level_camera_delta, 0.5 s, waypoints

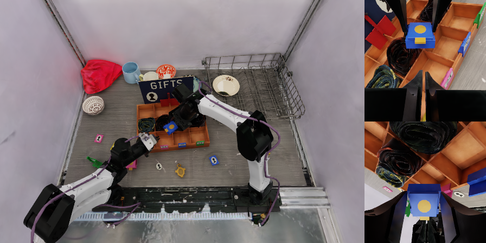R -49 855 472, -28 94 18, 61 32 -73, 47. L -128 857 402, 72 21 66, 59 30 -75, 0. Camera 978, -2 87 50, 100 2 0

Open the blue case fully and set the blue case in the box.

R499500500500500500454 L510488509507499497500
